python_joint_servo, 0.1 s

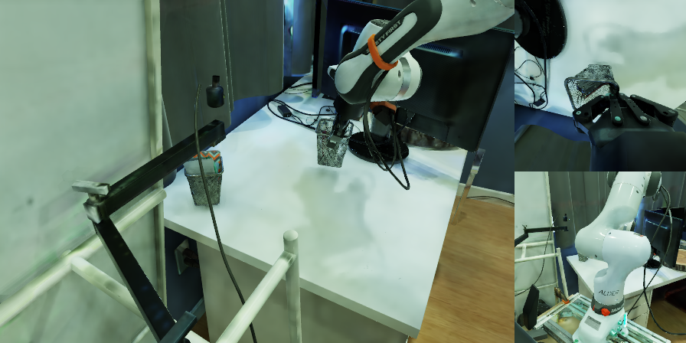R joints 7 36 17 -109 -4 158 -54, 630 293 134, 17 23 -96, -97 23 -12, 4. Camera -289 440 671, 82 5 -57, 6 -100 -1
arm.servo_j([0.117, 0.625, 0.303, -1.894, -0.075, 2.751, -0.939])
arm.gripper.move(0.004)

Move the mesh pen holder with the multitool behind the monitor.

arm.servo_j([0.061, 0.622, 0.309, -1.930, -0.061, 2.799, -0.978])
arm.gripper.move(0.000)
